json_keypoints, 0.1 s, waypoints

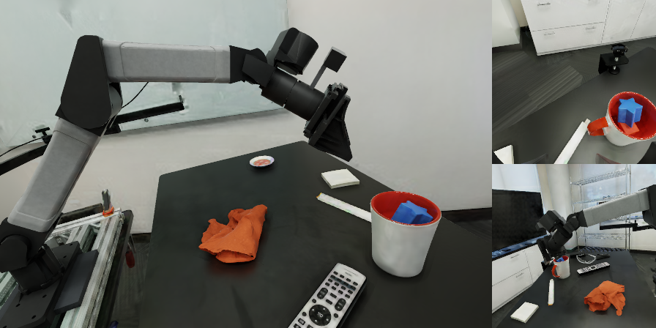R 608 -91 163, 68 -49 -55, -60 -80 -3, 55. Camera 310 -451 354, 24 88 -40, 94 -32 -15
{"arm": {"points": [526.5, -32.5, 229.5, 630.3, -60.7, 164.2, 585.0, -120.8, 161.6]}}

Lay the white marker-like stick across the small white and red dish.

{"arm": {"points": [545.9, 13.2, 155.2, 641.9, -34.7, 89.0, 583.6, -85.2, 86.0]}}
